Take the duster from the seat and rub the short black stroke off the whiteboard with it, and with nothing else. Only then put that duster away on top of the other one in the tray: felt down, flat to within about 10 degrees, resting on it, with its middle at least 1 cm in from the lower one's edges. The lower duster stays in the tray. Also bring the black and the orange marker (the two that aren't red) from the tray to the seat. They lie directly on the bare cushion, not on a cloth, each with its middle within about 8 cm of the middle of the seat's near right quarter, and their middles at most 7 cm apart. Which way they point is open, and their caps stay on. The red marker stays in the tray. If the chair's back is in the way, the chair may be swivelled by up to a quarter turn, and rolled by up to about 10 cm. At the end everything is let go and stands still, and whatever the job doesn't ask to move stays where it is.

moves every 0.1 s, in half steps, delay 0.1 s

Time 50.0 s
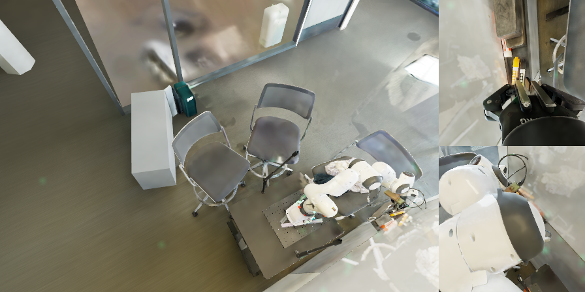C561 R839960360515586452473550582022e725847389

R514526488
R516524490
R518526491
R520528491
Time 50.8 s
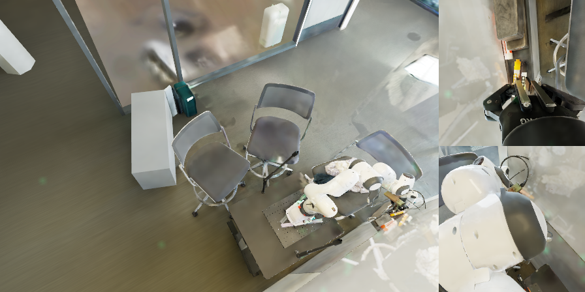C561 R839962357514587452474550582022e726847388

R517530502
R517530502
R517530502
R517528502
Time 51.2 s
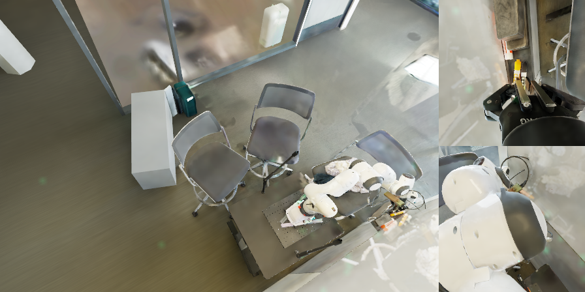C561 R839962357514587452473550582022e726848388

R515524504
R512518505
R508514508
R508514508
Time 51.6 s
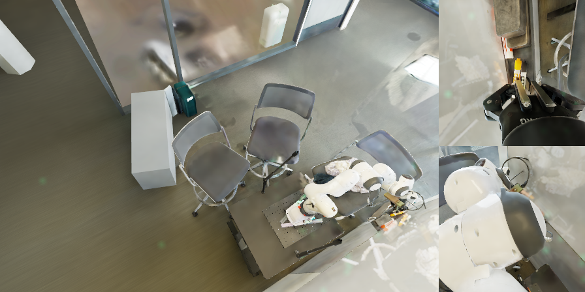C561 R840964356515586452472550582022e727849388

R508514508502500500478
R508514508502500500478
R508514506502500500481
R507512502500500500486
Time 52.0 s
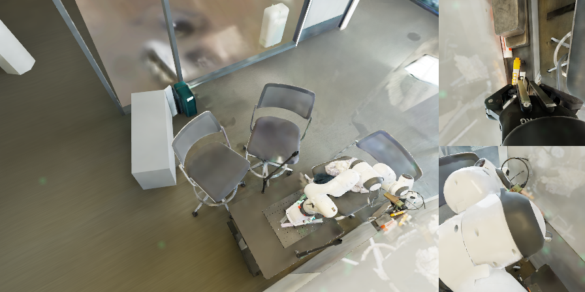C561 R840964357515587452472550582014e727849388

R507512502500500500486
R507512502500500500486
R507512502
R507512502
R506512501
R506512501
R505490503
R503468503
R498440509
R492412510
R489416507
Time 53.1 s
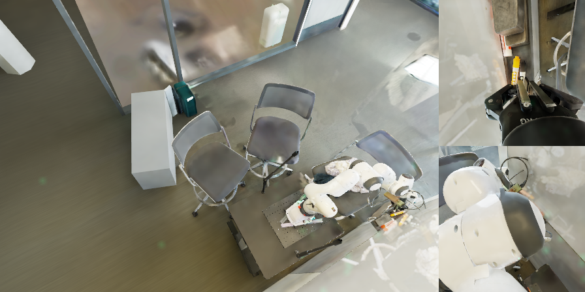C561 R841962359517587453472550582014e727848388

R485428499
R486448491
R485462487
R484470485
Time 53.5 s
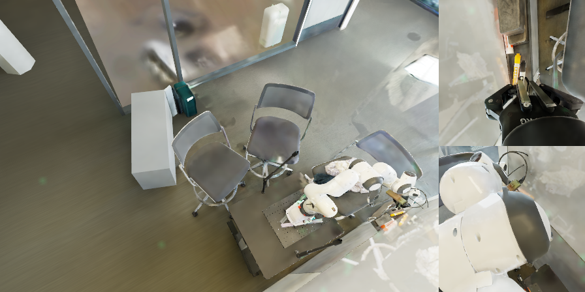C561 R841956360517587454472549582014e724845387

R487474489
R490478494
R491488498
R494496499
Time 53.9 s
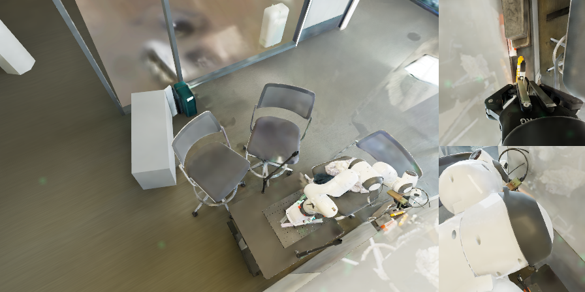C561 R840953359515587452472550582014e723844387

R496502499
R498504499
hold
hold
